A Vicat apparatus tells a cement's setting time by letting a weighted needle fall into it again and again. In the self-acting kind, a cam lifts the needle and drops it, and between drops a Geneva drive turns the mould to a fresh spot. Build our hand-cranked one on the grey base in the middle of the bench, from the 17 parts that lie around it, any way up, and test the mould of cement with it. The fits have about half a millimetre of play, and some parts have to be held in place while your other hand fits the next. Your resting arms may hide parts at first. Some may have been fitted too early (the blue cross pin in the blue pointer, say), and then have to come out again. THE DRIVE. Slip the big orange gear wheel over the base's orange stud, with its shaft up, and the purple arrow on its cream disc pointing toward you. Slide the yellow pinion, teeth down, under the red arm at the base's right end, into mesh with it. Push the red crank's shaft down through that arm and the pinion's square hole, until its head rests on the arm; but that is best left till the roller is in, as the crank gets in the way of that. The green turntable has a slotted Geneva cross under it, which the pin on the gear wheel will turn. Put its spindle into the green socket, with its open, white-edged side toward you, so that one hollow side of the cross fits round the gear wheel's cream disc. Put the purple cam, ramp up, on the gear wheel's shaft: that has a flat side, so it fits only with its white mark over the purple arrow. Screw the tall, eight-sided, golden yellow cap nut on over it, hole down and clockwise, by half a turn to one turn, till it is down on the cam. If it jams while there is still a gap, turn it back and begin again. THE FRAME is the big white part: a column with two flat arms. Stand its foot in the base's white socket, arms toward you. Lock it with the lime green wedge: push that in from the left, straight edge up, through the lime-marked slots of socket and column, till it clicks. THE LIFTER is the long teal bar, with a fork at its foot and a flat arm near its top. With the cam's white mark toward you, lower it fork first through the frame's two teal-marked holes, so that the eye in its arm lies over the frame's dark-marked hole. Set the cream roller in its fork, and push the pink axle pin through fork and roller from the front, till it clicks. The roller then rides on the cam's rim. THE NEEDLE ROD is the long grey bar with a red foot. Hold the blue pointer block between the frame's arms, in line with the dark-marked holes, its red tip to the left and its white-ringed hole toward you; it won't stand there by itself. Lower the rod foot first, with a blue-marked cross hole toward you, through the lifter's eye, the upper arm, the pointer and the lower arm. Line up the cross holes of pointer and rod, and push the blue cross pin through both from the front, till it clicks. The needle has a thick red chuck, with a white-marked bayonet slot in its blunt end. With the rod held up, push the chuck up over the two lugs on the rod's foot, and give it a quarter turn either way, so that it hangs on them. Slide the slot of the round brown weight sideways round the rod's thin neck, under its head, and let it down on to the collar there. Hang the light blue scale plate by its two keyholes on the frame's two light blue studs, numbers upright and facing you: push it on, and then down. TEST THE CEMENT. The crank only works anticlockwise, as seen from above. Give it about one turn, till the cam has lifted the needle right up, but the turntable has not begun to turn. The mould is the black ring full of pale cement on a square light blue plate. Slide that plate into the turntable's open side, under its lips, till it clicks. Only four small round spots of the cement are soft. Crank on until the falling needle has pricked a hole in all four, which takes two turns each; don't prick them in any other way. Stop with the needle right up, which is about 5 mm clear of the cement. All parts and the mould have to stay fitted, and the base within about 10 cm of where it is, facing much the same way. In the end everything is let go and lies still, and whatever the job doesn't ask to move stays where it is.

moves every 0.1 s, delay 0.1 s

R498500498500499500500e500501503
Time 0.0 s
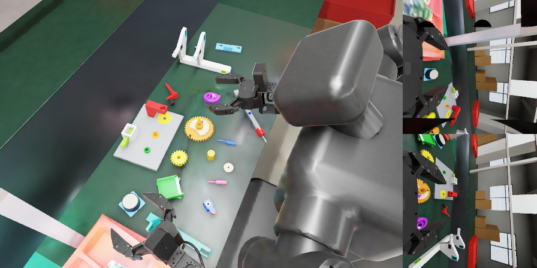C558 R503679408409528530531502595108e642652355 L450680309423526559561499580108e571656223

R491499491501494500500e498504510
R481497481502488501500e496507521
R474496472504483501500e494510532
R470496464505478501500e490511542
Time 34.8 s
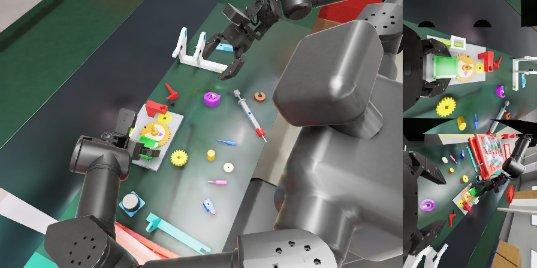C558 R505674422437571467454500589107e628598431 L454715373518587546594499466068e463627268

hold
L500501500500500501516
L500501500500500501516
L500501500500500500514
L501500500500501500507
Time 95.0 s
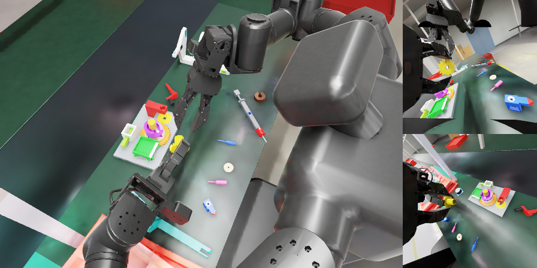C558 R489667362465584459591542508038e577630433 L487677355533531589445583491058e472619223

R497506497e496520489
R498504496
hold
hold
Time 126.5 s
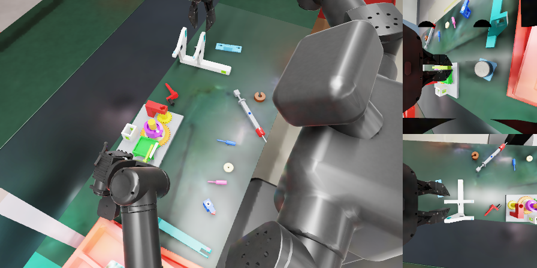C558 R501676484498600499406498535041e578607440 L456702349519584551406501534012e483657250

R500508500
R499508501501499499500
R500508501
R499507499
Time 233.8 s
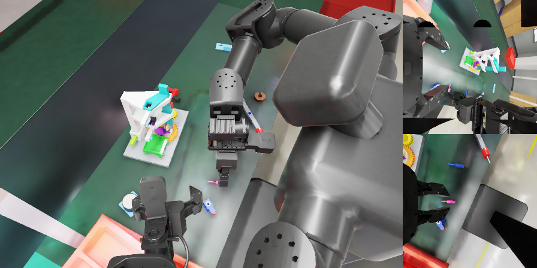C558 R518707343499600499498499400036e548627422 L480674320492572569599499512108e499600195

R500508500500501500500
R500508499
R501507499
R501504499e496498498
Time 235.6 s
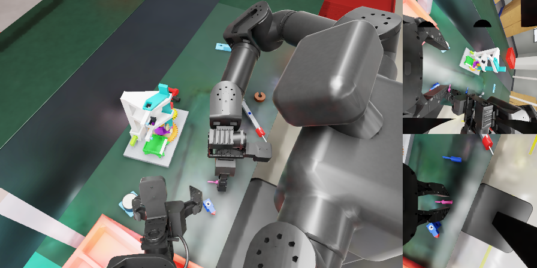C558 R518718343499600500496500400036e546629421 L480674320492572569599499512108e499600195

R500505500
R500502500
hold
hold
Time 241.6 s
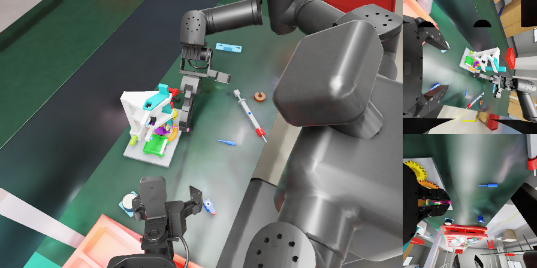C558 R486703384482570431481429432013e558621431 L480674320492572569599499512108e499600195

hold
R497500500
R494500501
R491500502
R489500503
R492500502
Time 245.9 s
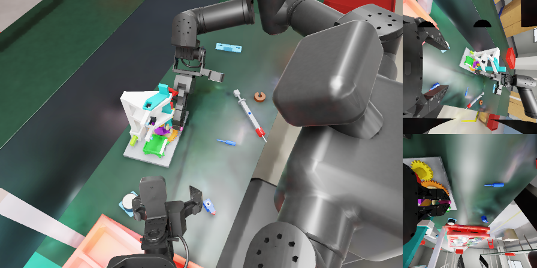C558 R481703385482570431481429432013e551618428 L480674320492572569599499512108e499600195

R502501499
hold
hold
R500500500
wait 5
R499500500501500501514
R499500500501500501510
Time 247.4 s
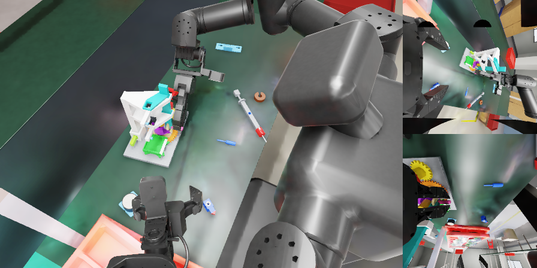C558 R481703385482571431481429432021e551618428 L480674320492572569599499512108e499600195

hold
R501494505
R503488511
R505479521
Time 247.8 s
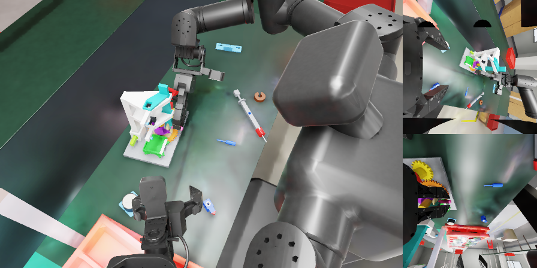C558 R481701387483571431481429432021e552617429 L480674320492572569599499512108e499600195

R506473528
R503482520
R500494508
hold
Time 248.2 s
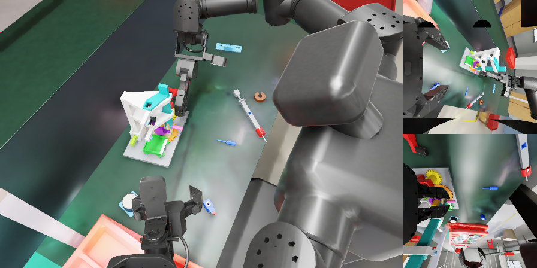C558 R483695394482571432481429432021e553613431 L480674320492572569599499512108e499600195

hold
R499501513507503498540
R496501525514505495540
R493498530516505495540
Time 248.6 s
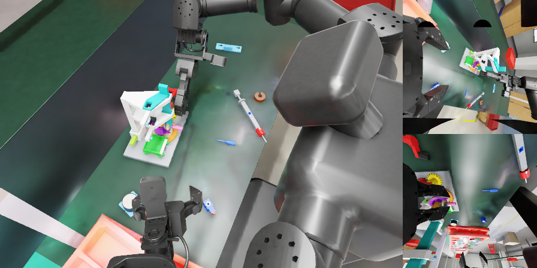C558 R482696399483578440476438426048e553611431 L480674320492572569599499512108e499600195

R492498530517505495525
R494499529517505495514
R494499530517505495506e494481499
R494500529517505495500e492481497
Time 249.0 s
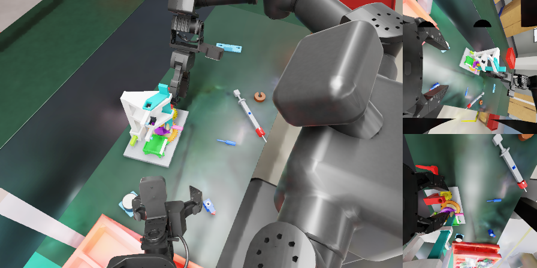C558 R480695411485591462466460415072e551606431 L480674320492572569599499512108e499600195

R494500531518505494500
R495501529517505494500
R494502528517505494500
R495508525517504495500
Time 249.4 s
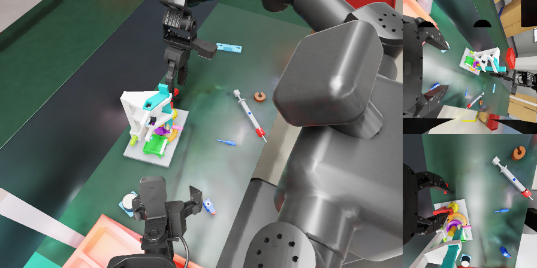C558 R478696424492599488457486411072e548602429 L480674320492572569599499512108e499600195

R495513521517504495500
R498518514515504495500
R499518509511503496500
R501517506508502496500
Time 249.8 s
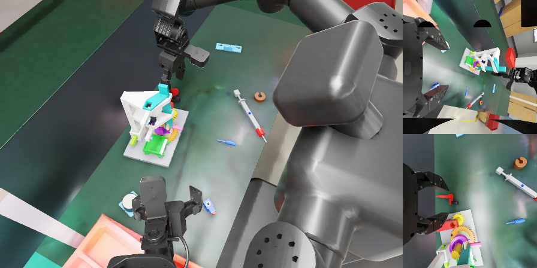C558 R476702432498599511451508413072e544602426 L480674320492572569599499512108e499600195

R500510503505501498500
R500509501
R501510502
R502511502501501499500
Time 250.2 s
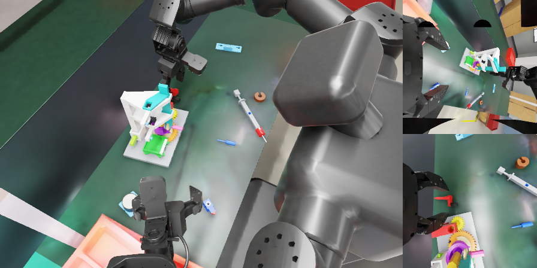C558 R476705433499599515451512414072e543603425 L480674320492572569599499512108e499600195

R501509501
R501509501
R500509502
R501509502
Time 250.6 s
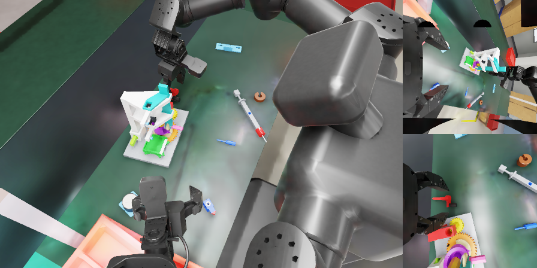C558 R476709433500599516450513414072e542605424 L480674320492572569599499512108e499600195

R501506501
R501503500
hold
hold
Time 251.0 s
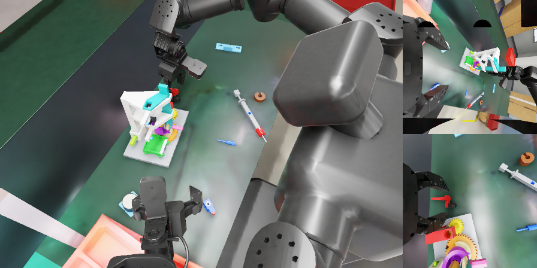C558 R476710434500599516450513414072e541606423 L480674320492572569599499512108e499600195

hold
R501508501
R501513503501499499500
R502514503
R501511501
R501508502
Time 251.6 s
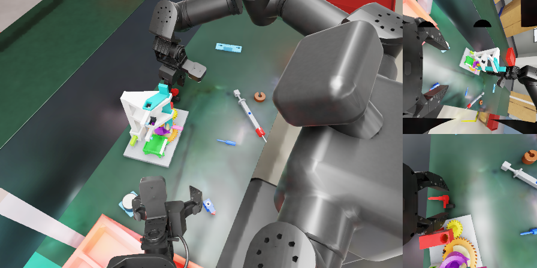C558 R476715434500599516451514414072e539608422 L480674320492572569599499512108e499600195

R501507502
R500508501
R501508501
R501508501
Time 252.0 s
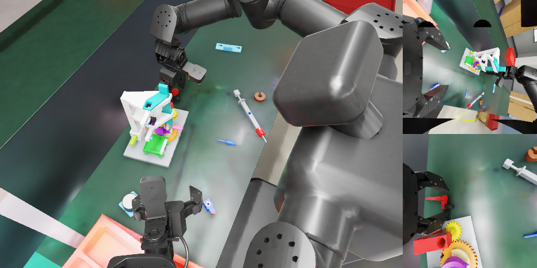C558 R476717435500599516451514414072e539610421 L480674320492572569599499512108e499600195

R500504501
R500502500
hold
hold
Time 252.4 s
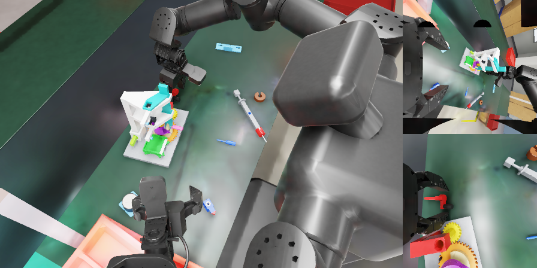C558 R476719435500599516451515414072e538611420 L480674320492572569599499512108e499600195

hold
R501500500500500500460
R501500500500500500460
R500500501500500500460
R500500502500500500460
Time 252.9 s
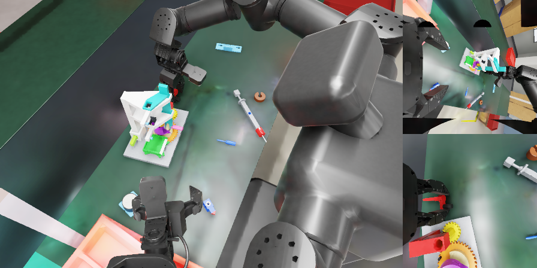C558 R476719435500599516451514414048e538611420 L480674320492572569599499512108e499600195

R500500501500500500460
R500500499500500500460
R500490499
R500480499
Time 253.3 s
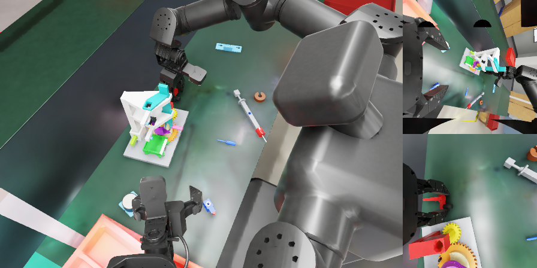C558 R477718435501599517451515414048e539610421 L480674320492572569599499512108e499600195

R498473501
R497472501
R498483501
R498493501
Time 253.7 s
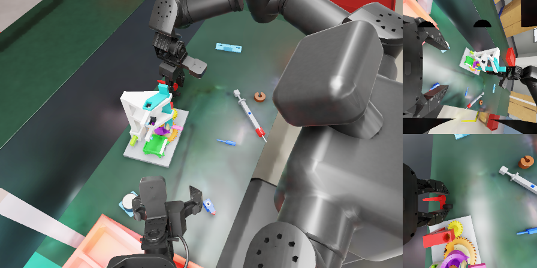C558 R476709435501599517451515414048e541606423 L480674320492572569599499512108e499600195

hold
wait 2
R499494499495506502490
R499489497489512504490
R499487500488515504490
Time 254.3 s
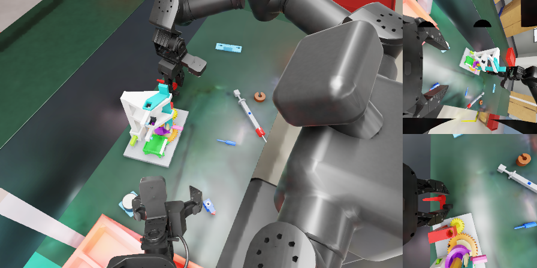C558 R476707434500599511446509416048e542605424 L480674320492572569599499512108e499600195

R499487499488515504490
R499488497488515504490
R500488499488515504490
R500488498487514504490
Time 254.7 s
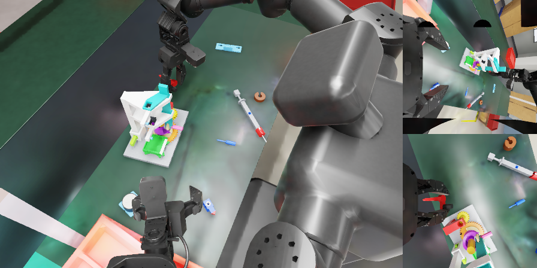C558 R475702432494600494429492430048e548605428 L480674320492572569599499512108e499600195

R500488497487514504490
R500489498488515504490
R500489497488514504490
R501488497488514504490
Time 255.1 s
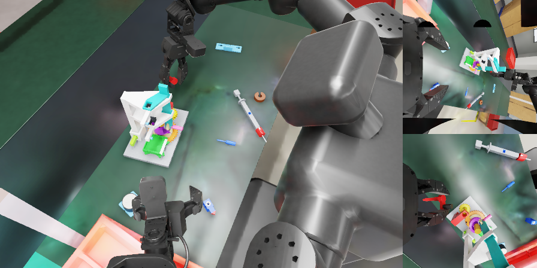C558 R475696430484596475417474452048e557606433 L480674320492572569599499512108e499600195

R500488497487514504490
R500488497487514504490
R500488497488515504490
R500488496488514504490
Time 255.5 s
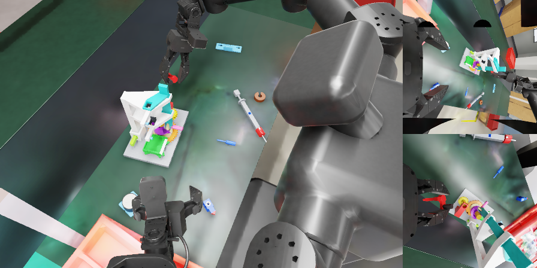C558 R474691429474590464411463473048e565607437 L480674320492572569599499512108e499600195

R500487495487514504490e528506507
R500488496487514504490e528506506
R500488496487514505490
R500488496487514504490
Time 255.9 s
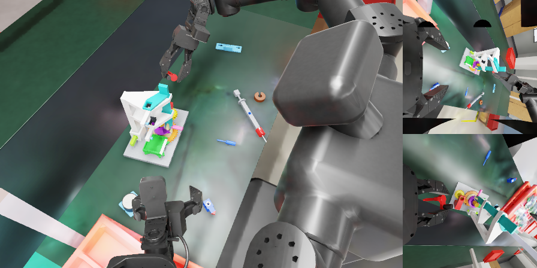C558 R473685427458579455411454503048e577608440 L480674320492572569599499512108e499600195

R501488496487514504490
R500488496488514504490
R500488496488514504490
R500487496487514504490
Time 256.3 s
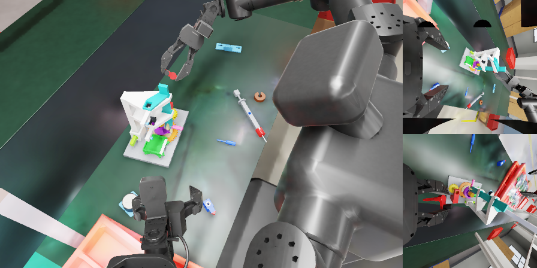C558 R473681426446569452416452526048e586608441 L480674320492572569599499512108e499600195

R501488497487514504490
R501488496488514504490
R501488496488514504490
R500488495487514504490
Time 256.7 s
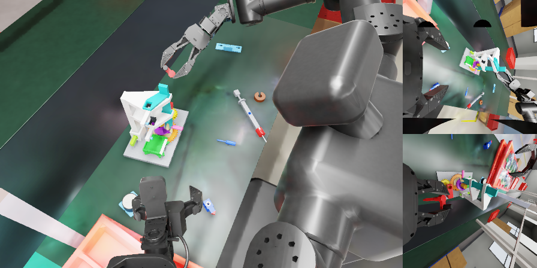C558 R472675424431556453428454552048e595608441 L480674320492572569599499512108e499600195

R501489496487514503490
R501491495487513503490
R501492494487513504490
R501496492487514503490
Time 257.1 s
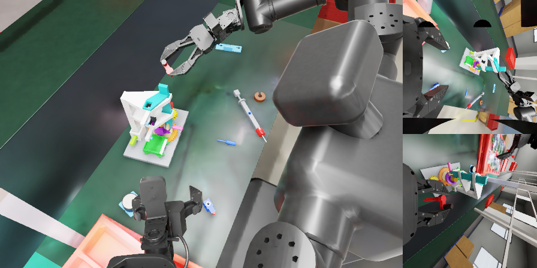C558 R471668423418541461446464576048e602608440 L480674320492572569599499512108e499600195

R501498492487514503490
R500500490488513503490
R500502489487513503490
R500504487487513504490
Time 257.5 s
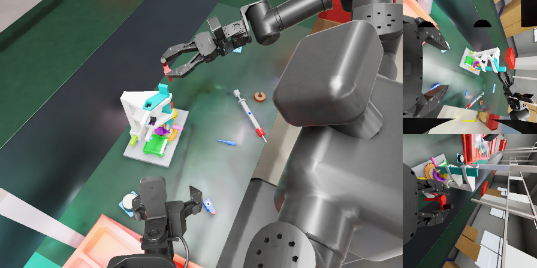C558 R470667420409530473465477591048e605609439 L480674320492572569599499512108e499600195

R500507486487513504490
R499509483487513503490
R499509483487513503490
R498509482487512503490
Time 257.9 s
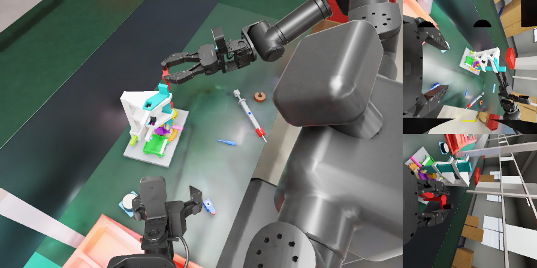C558 R469668417403520489487492599048e603612439 L480674320492572569599499512108e499600195

R499510484488511503490
R500507488493506501490
R500509492497501500490
R499508498e499509498
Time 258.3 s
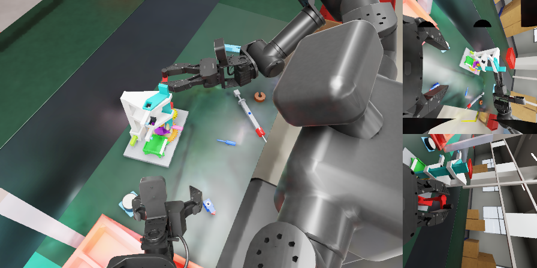C558 R468670413401517496497503600048e599616439 L480674320492572569599499512108e499600195

R500510499499501500490e499509498
R501509499
R500507498
R499507498
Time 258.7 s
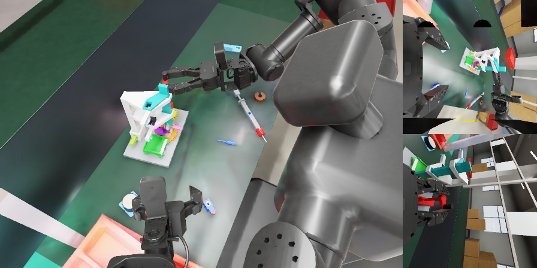C558 R468674413401516497498504600048e598619438 L480674320492572569599499512108e499600195

R499504498
R500502498
hold
hold
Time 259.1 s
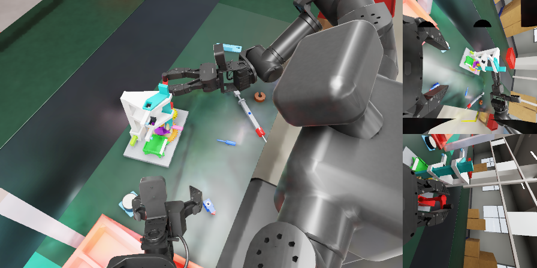C558 R468675413401516497498504600048e597620438 L480674320492572569599499512108e499600195

R501503499499500499490
R501506500498499498490
R501506500
R501506502
R500506501
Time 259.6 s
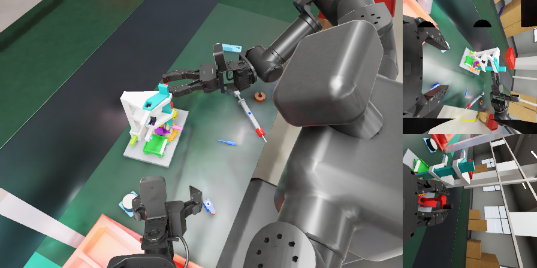C558 R468676413402518496497506600048e597620438 L480674320492572569599499512108e499600195

R500506499
R500506499
R500504499
R500502499
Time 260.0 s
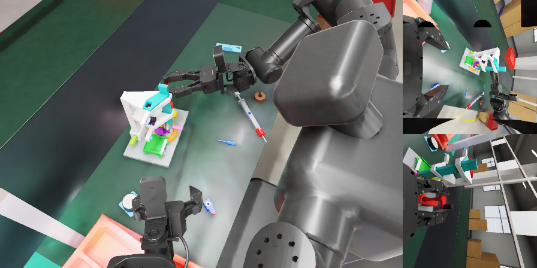C558 R468678413402518497498506600048e596621438 L480674320492572569599499512108e499600195

hold
hold
R500505499
R500510499
R501509498
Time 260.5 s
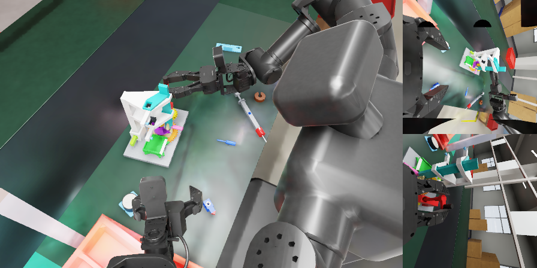C558 R468680413402518496497506600048e596622438 L480674320492572569599499512108e499600195

R501507498
R500507499
R500508500
R500507500
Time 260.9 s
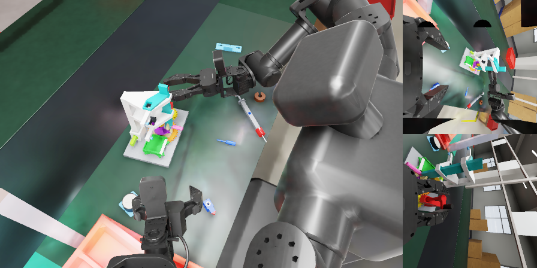C558 R468683413402518496497506600048e595623437 L480674320492572569599499512108e499600195

R500506499
R500506499
R500506499
R500506499
